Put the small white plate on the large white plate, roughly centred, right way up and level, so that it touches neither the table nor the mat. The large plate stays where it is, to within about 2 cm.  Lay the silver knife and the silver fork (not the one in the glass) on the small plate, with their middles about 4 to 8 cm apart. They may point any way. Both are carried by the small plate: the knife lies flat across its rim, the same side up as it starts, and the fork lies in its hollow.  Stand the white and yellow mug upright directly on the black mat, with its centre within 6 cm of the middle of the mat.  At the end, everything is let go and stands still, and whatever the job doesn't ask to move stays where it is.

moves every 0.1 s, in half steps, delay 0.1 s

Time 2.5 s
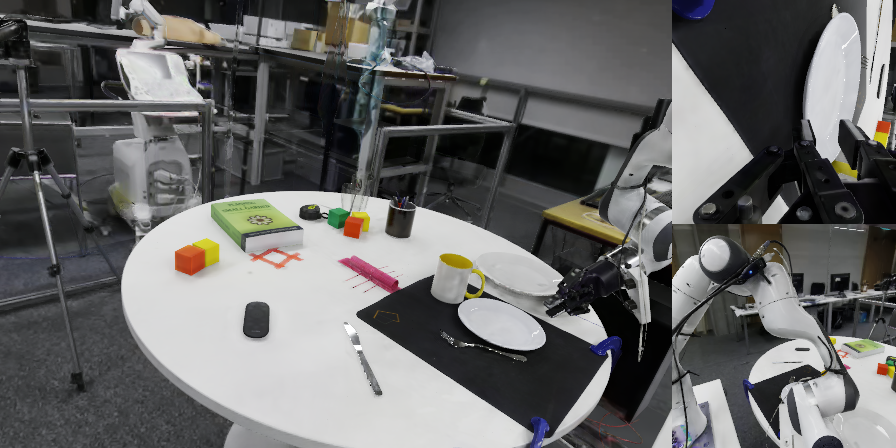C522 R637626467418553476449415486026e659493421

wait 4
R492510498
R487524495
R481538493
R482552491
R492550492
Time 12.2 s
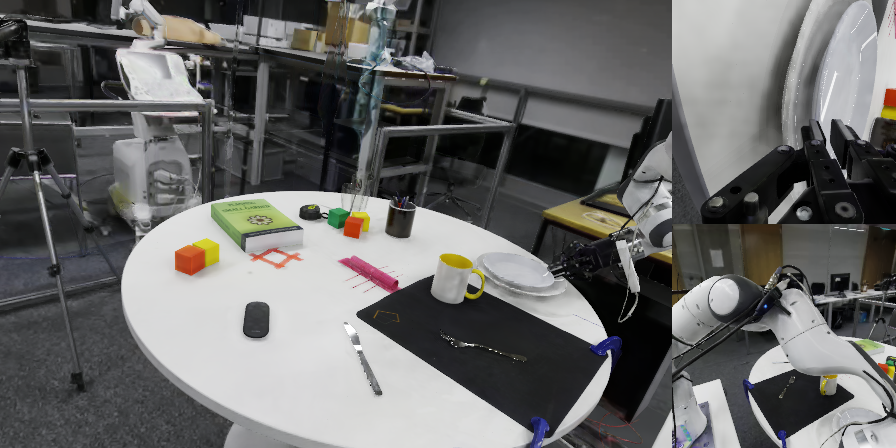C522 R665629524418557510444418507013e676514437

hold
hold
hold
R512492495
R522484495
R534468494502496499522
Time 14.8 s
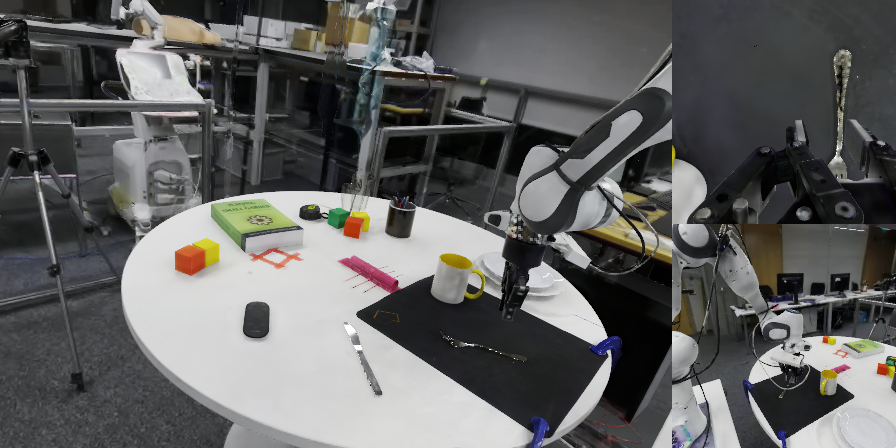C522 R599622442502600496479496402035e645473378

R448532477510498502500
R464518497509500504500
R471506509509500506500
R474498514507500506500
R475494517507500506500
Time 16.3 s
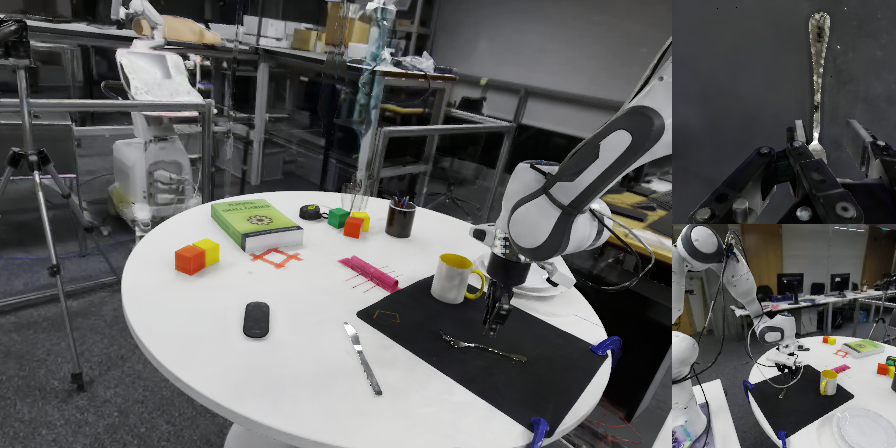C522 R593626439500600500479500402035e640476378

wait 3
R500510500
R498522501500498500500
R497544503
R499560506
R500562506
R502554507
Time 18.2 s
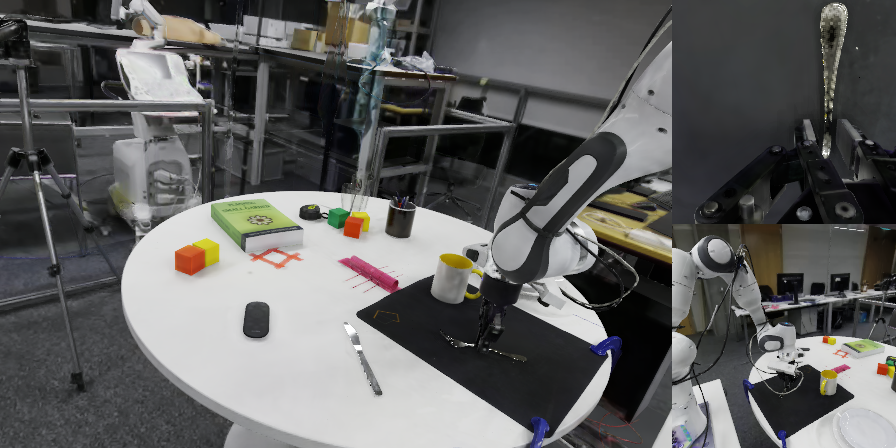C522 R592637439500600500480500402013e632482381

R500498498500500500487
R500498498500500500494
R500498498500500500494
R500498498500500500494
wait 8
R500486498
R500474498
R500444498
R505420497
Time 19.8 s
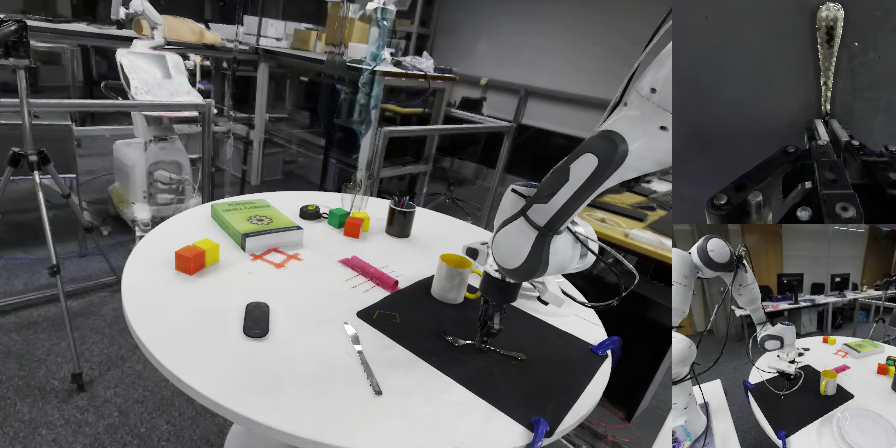C522 R591635440499600501481501402005e634481380

R508420492
R510428486496504499495
R512454484495504497495
R514476485495504497495
R513492489495504495495
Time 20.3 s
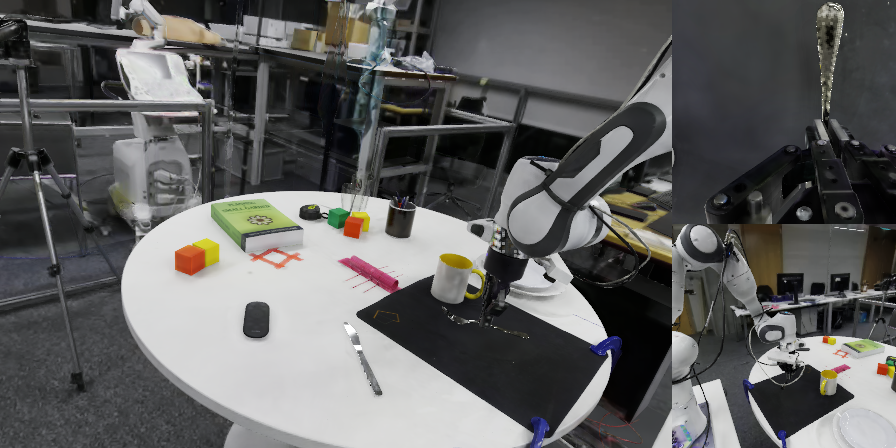C522 R591623440498600501482501402005e641475377

R513498491497504495495
R512500493498504493495
R510498494497504495495
R507498496
R504496499
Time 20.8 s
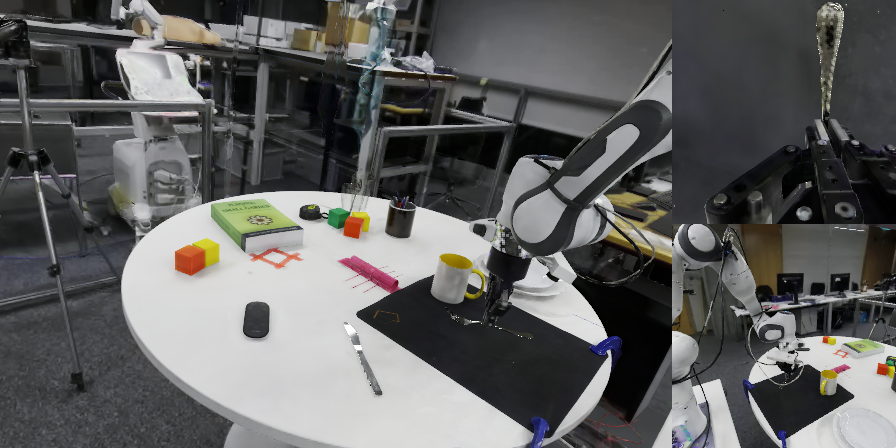C522 R592624439500600500480500402005e642475377

R502496500
hold
hold
hold
hold
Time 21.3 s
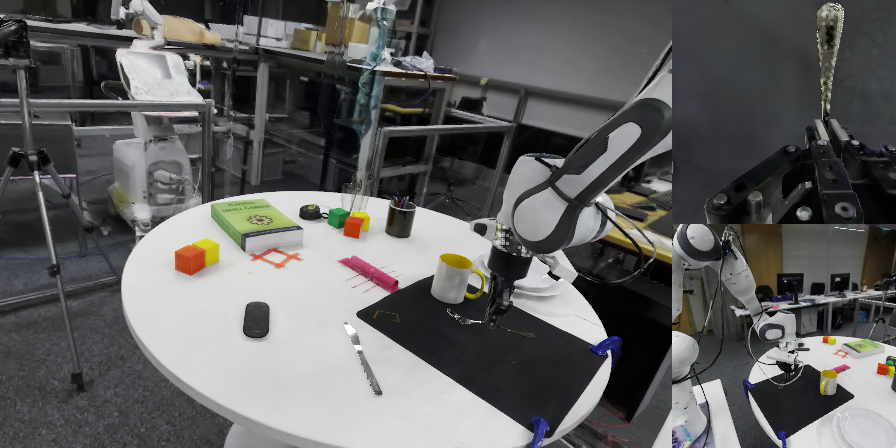C522 R593623439500600500480500402005e643474377

hold
R501488504500502498495
R502474507500506498495
R511436523500520500495
R519404540498530500495
R543388577498546501495
R562384608498556501495
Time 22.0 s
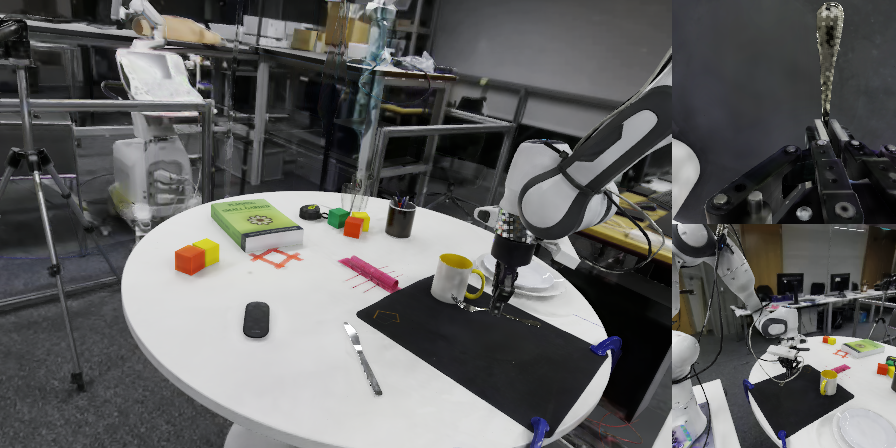C522 R596613445503600500467501406005e649471377

R581418638498558501495
R589450656498556501495
R594482670499554498495
R590500677499554496495
R586514682498554493495
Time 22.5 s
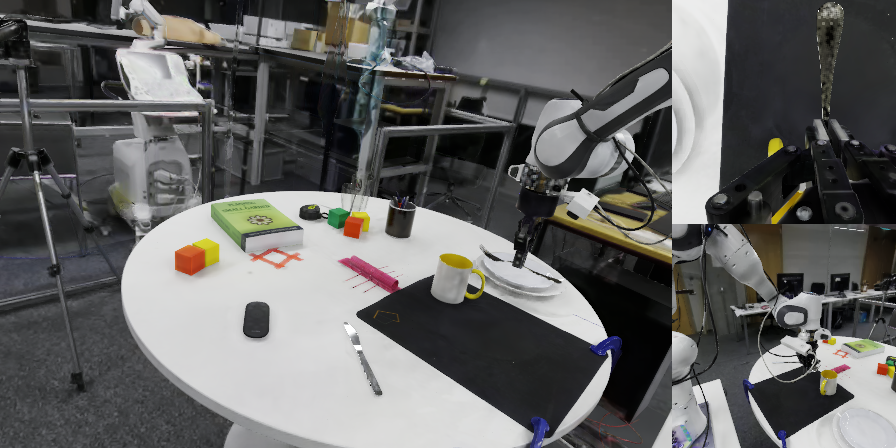C522 R615600471500600497434498425005e656470383

R583522688498552493495
R582526692498550493495
R582528693498550493495
R580532693498550493495
R575538694497552495495
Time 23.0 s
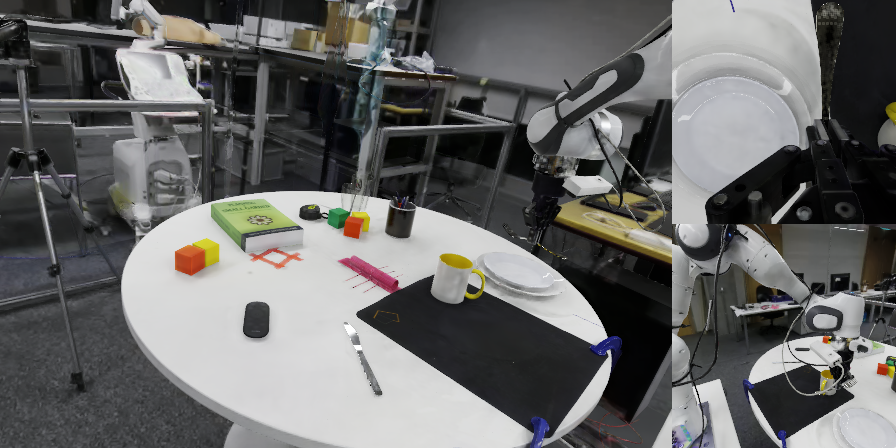C522 R636598503501600496412499452005e648481399

R561568670497544495495
R546596647497536497495
R520634602496522499495
R498658567496510499495
R484660539
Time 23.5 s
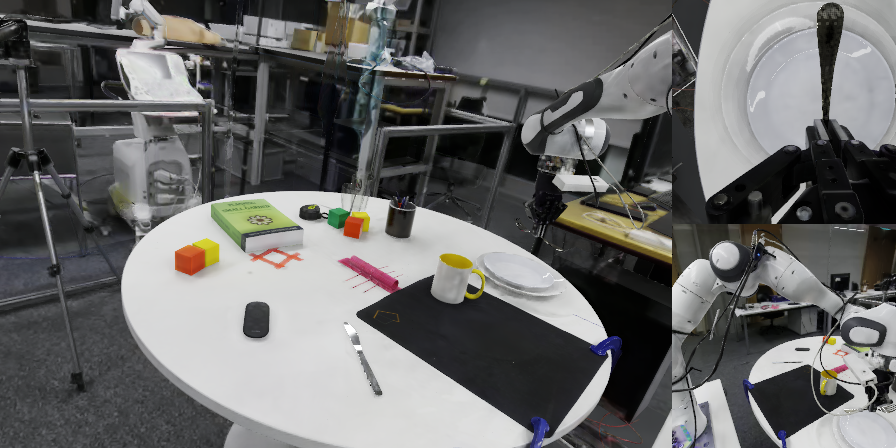C522 R649609525502600494404501473005e645497416

R480650530
R481620526
R485596525503500505495
R488566524505502505495
R490546522504502507495
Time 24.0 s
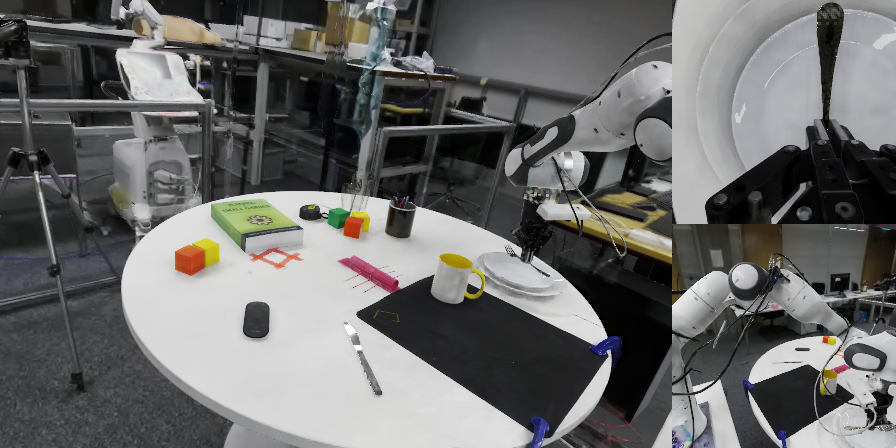C522 R648626526505600492404502473005e643508423

R489536520504502507495
R487534517504500507495
R488536516504500507529
R488536514502500507529
R493534511503500505527
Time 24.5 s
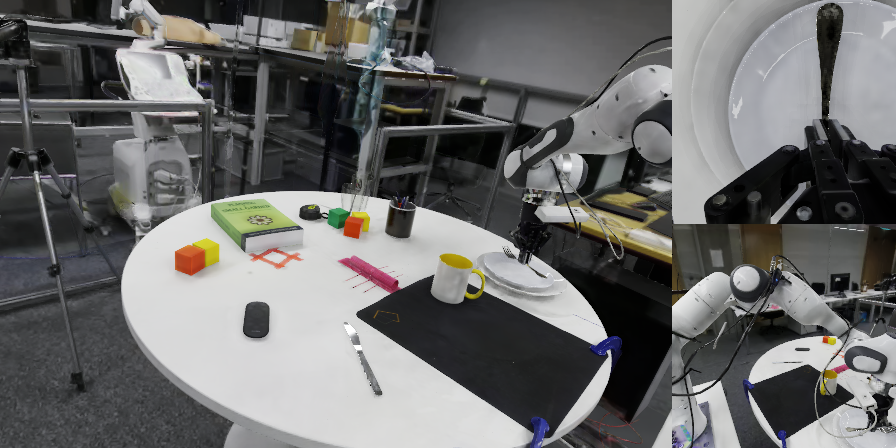C522 R647627527503600493403501474016e643509424

R498524510501498502518
R499514506502498500510
R499504504
hold
R498494500
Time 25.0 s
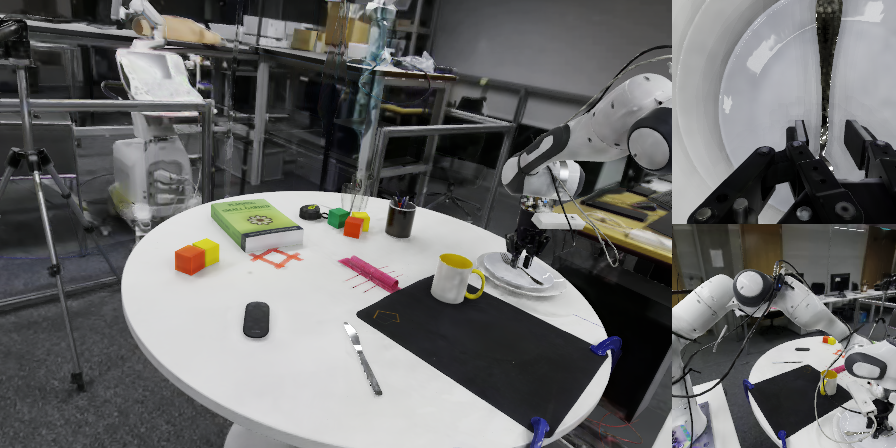C522 R646631529502600494403500475035e643512426

R500496498
R501496496
R501498494
R501498494
R501498494
R501498494
R501498494
R501484494
R501470494
R501428494
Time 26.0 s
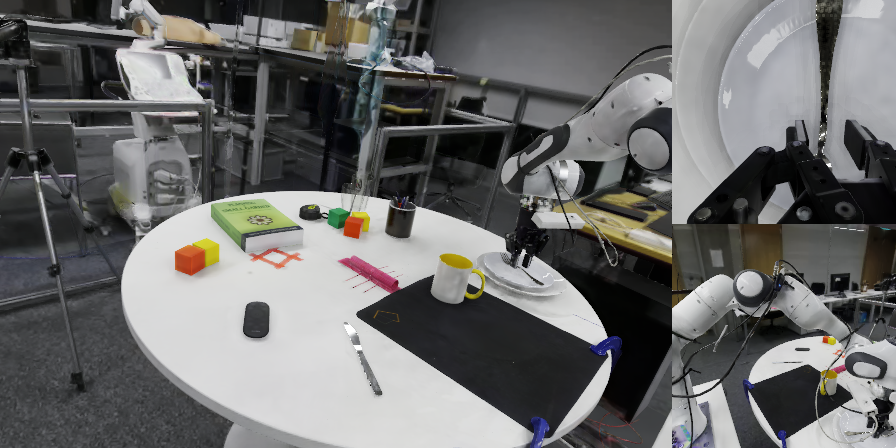C522 R646630530502600495403500474035e643510425

R500392492
R478356466
R458336438
R419368395496502499500
R390410363
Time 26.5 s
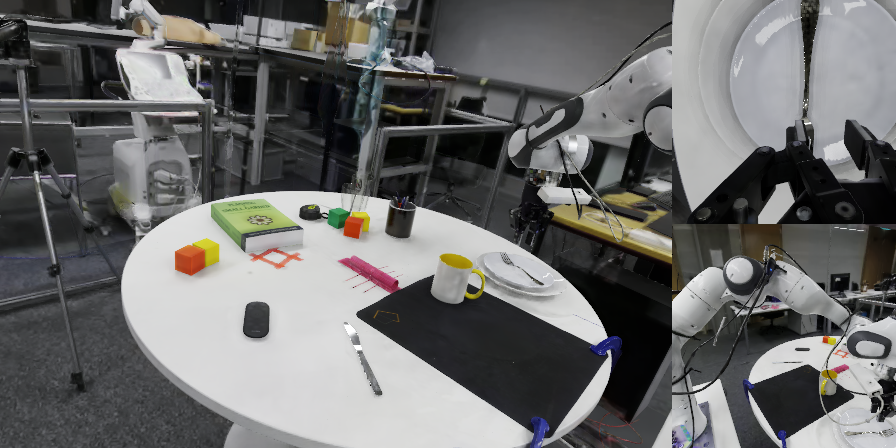C522 R641608529500600497404499472035e643500418

R373456339497506497500
R370484334497506495500
R375496341501506494500
R382496347503506495500
R384492354503506497500
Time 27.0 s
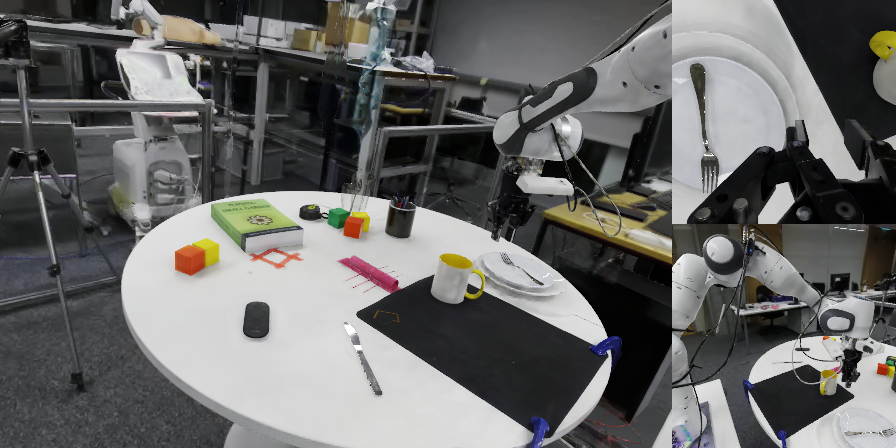C522 R612604501500600495404499472035e639487400

R383488356505506497500
R382486359504506499500
R378486362504506499500
R377486364504506499500
R376486368505506497500
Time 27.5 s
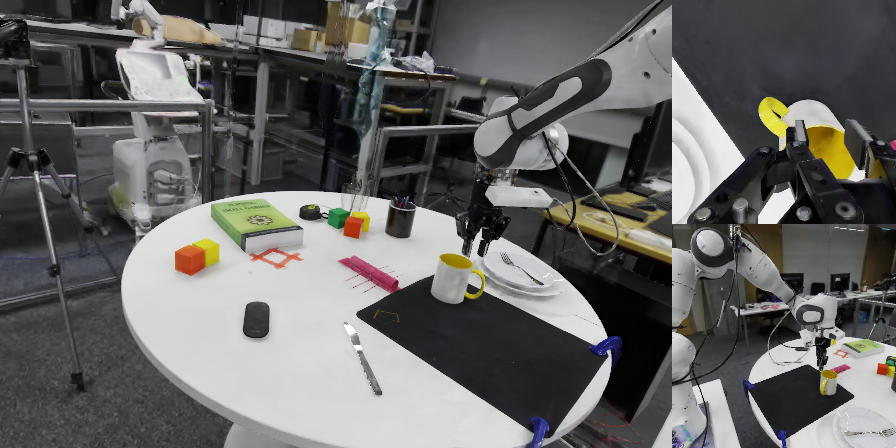C522 R586604474500600496404499472035e637481386

R376488370505506497500
R375488372507508498500
R376490376507508498500
R374492378507508498500
R372506384507506498500
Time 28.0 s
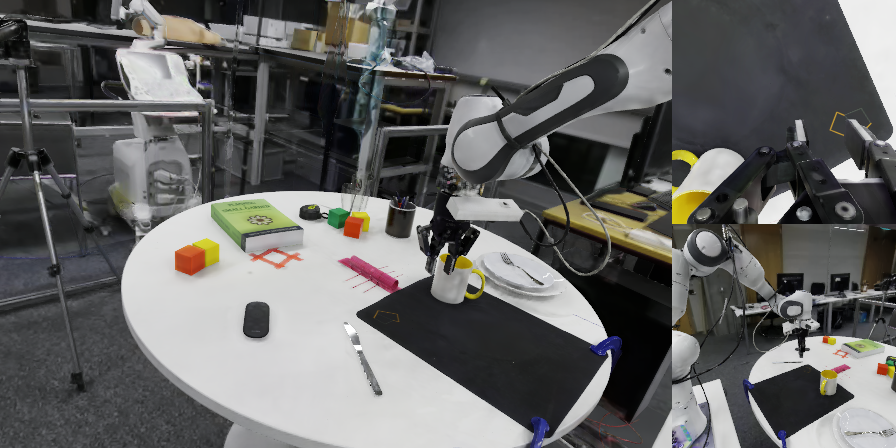C522 R560604446499600496404498473035e633480376

R371520390507506498500
R377560406507506498500
R383598417509506496500
R401622440507508496500
R414632456507508496500
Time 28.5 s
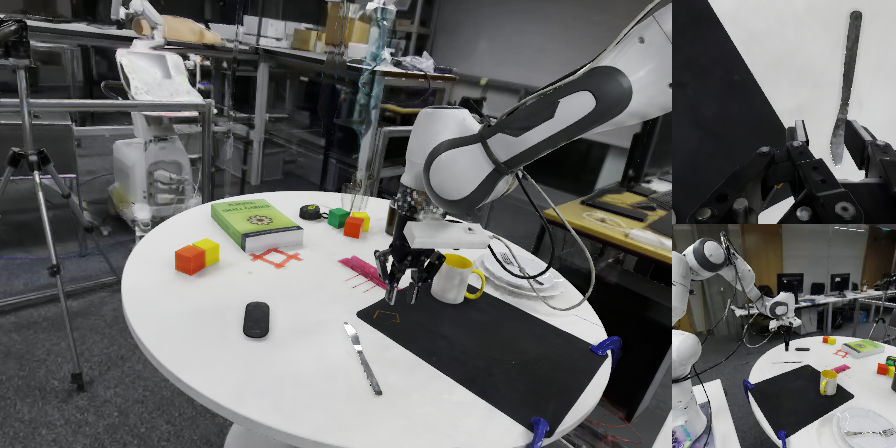C522 R539612423499600497404498472035e626486369

R435608478505508497500
R449580491505508497500
R465544501504508499500
R474518506502508500500
R480504507502506500500
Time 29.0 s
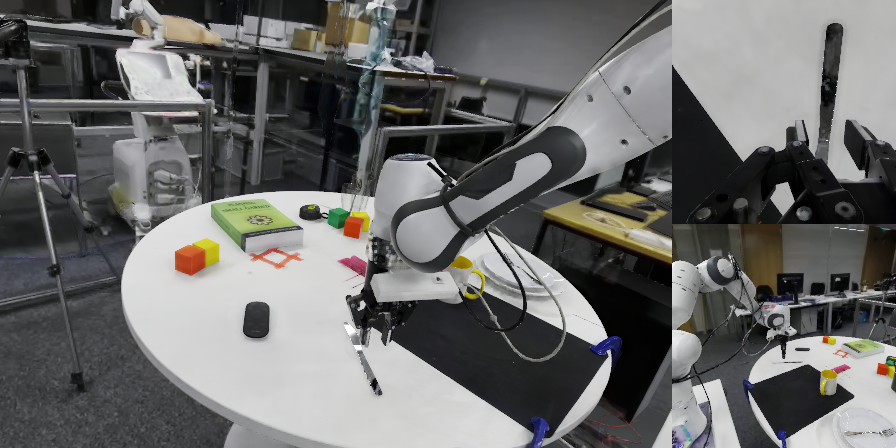C522 R533627419501600499404500473035e617496368

R484500506502506500500
R486502505500506500500
R490504506500506500500
R492506506
R495506505
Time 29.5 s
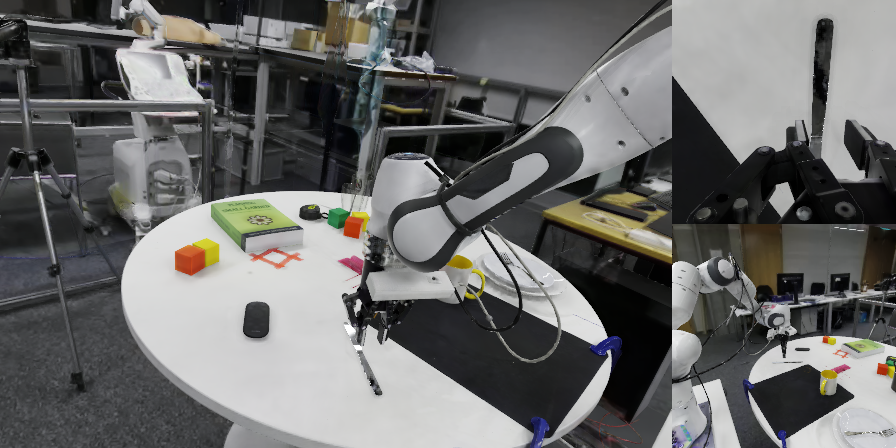C522 R531626419500600500403499474034e616497368

R498506501
hold
hold
hold
R501498496
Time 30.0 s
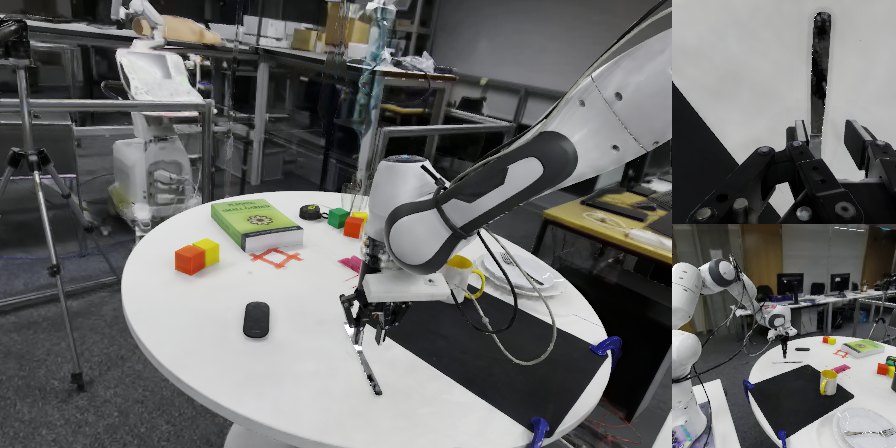C522 R530628420500600500403500475034e615498368

R502498499
R502498499
R502498499
R502498499
R502498499
hold
R499510506
R495522511
R495544513
R494562515
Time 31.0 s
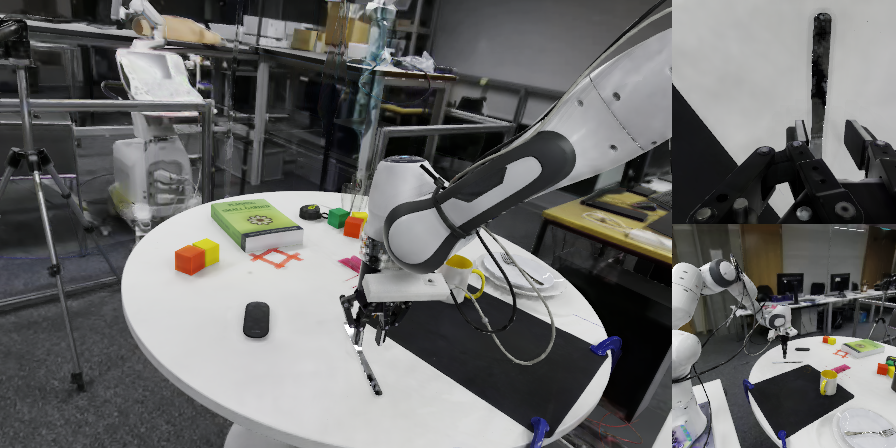C522 R530629420500600499403500476035e615499369

R493564513
R491558512
R487538511505496503500
R487522511505496503500
R487510511505496505500
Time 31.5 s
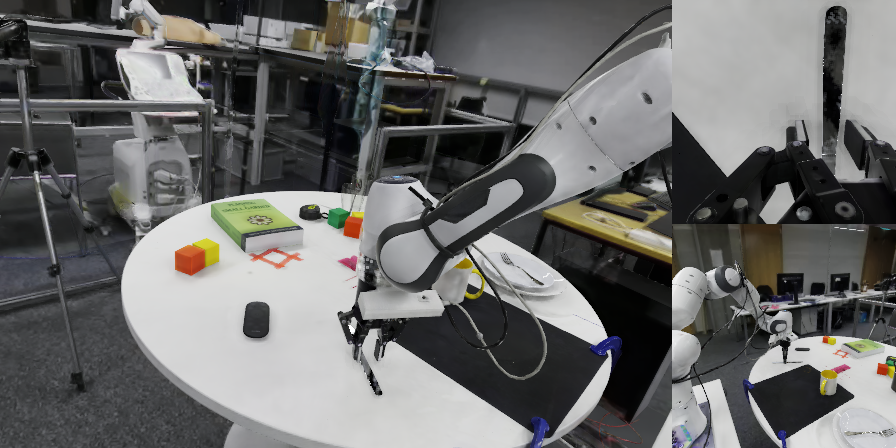C522 R531638421502600498403502477034e612504371

R487506509505496505500
R489506510505496505500
R491506510505496505500
R494506507
R497506503
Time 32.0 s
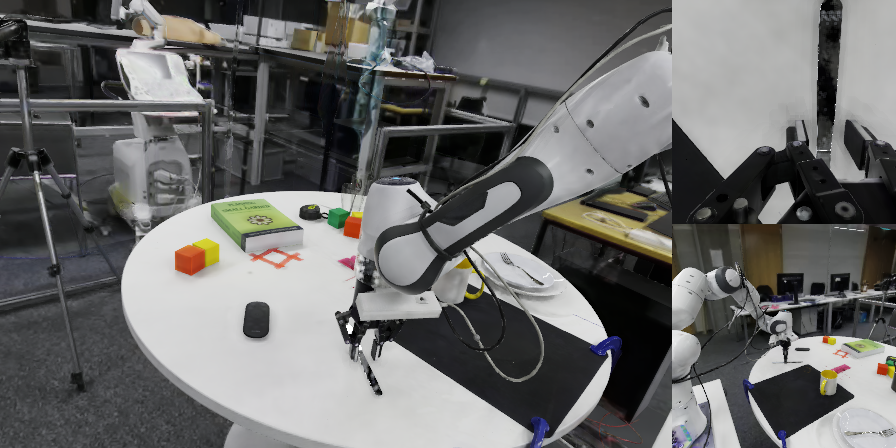C522 R530638422500600499403500476034e611504371

R500504502502498500465
R502502500500500500465
R502500499500500500469
R504500499500500498478
R504500499500500498487
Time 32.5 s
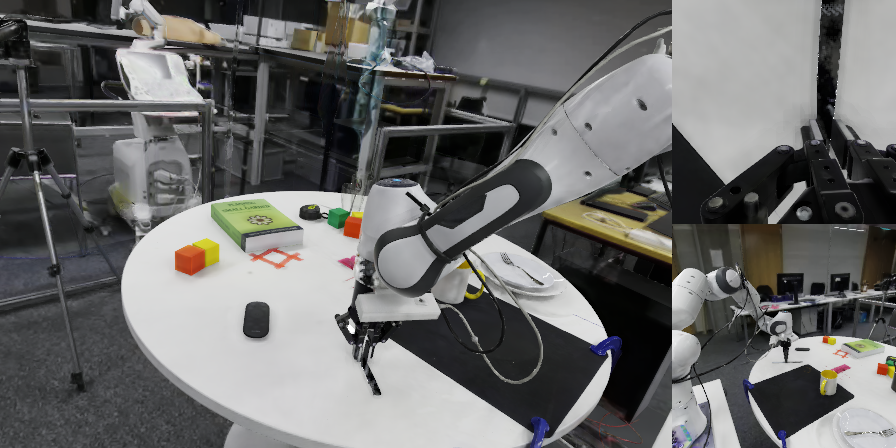C522 R529638422499600500403499476013e611504371

R504500499500500498487
R504488499500500498487
R504476499
R504446499
R506416500
R507408496
R512410493
R518434492
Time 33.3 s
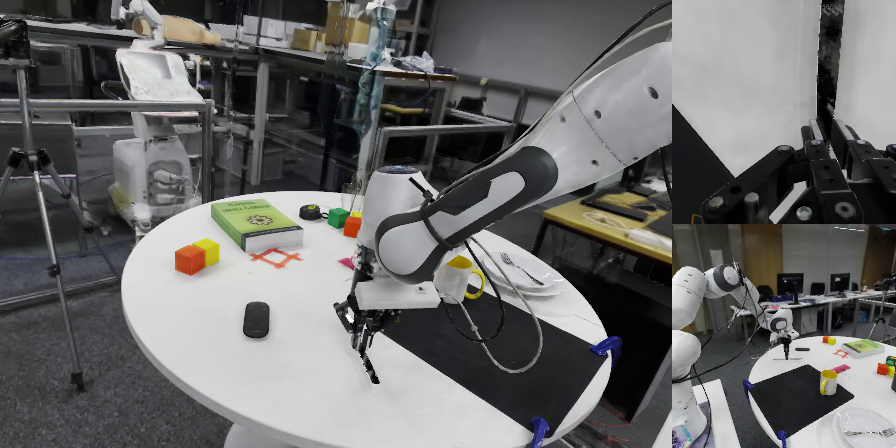C522 R527630423498600500403498475013e613502370

R523458491
R522474493500502494490
R522480493500502494490
R520480495
R518480494
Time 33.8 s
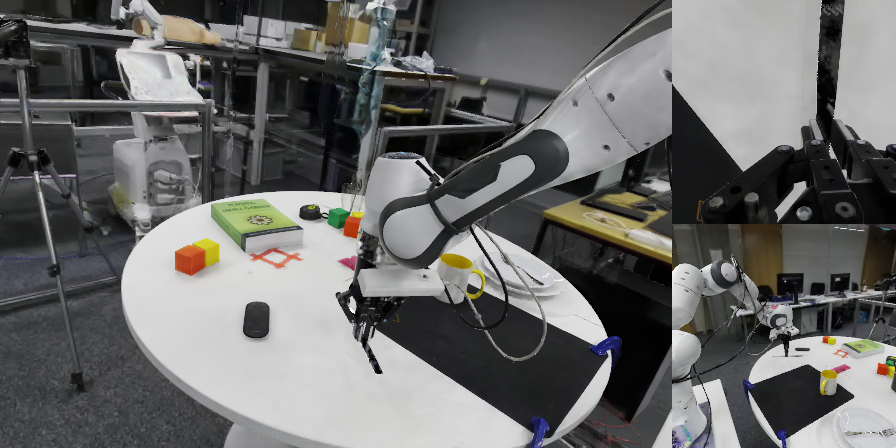C522 R528627422498600500403498475013e615499370

R514480495
R509482496
R505490497
R502496499
hold
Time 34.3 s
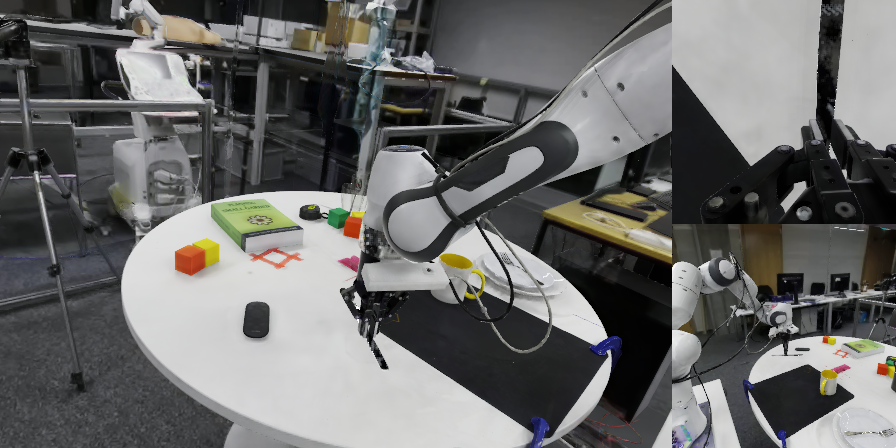C522 R530624422500600499403500476013e616497369

R500504502
R498504501
R496504501
R495504503
R495504503
R495502503
R495502503
R495502503
R499490506
R502478509
R516442520
R528408528
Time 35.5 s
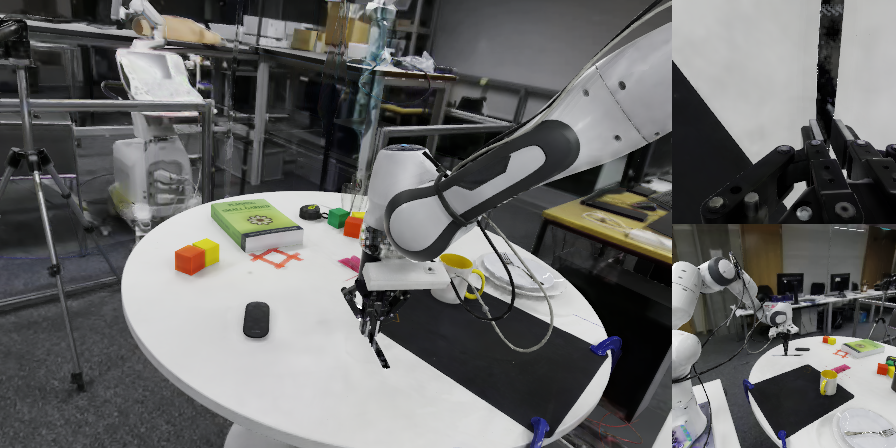C522 R530623423500600501403501476013e618495370

R562384550
R592372568
R624400589
R644432600494494500490
R655466607493492502490
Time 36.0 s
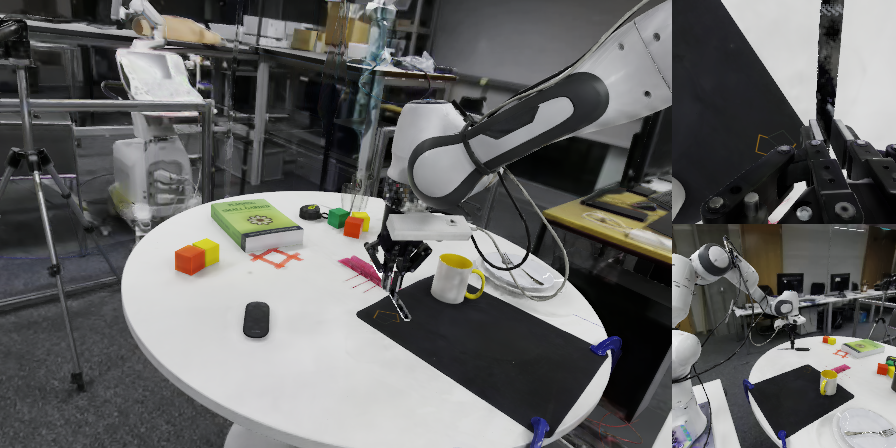C522 R544604440501600503402502478013e626486373

R656486609493492502490
R650494610495492503490
R641496613497492503490
R634494616499492506490
R631494619500492506490
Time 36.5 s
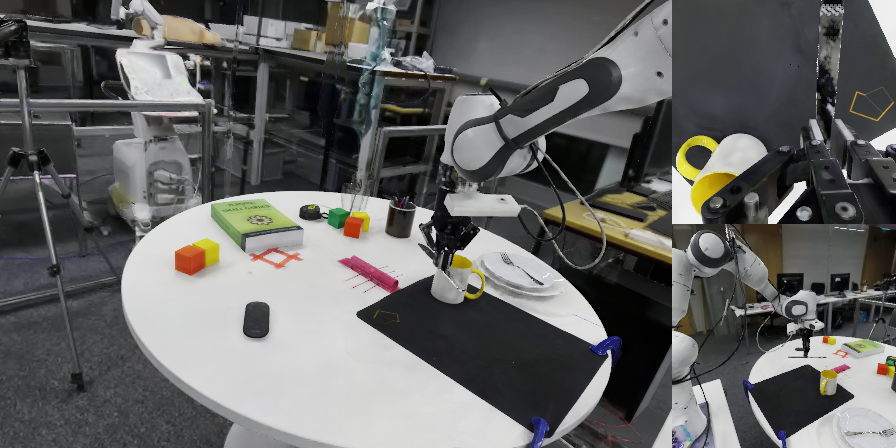C522 R574603464503600499403503478013e636480382

R631492621502492507490
R628492623502492509490
R628492625502492509490
R625494626502492509490
R620496631502494509490
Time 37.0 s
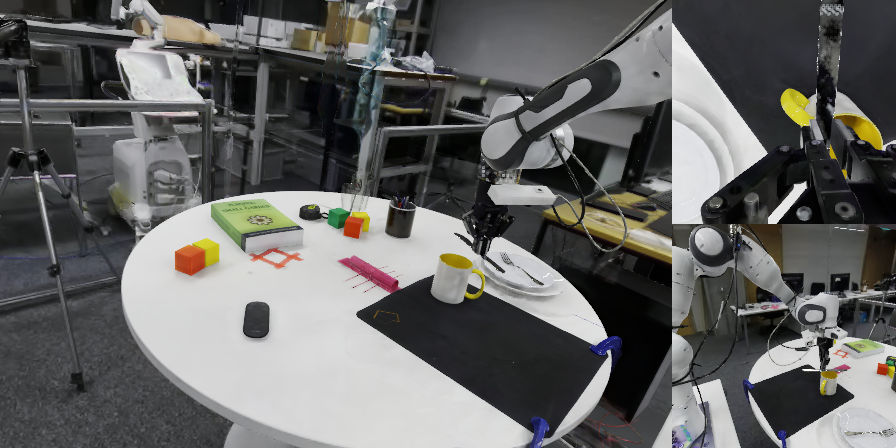C522 R602603487503600499403503476013e642480392

R617498636500494506490
R616506640500494506490
R614512640499494504490
R593540622499494504490
R572564607499492504490
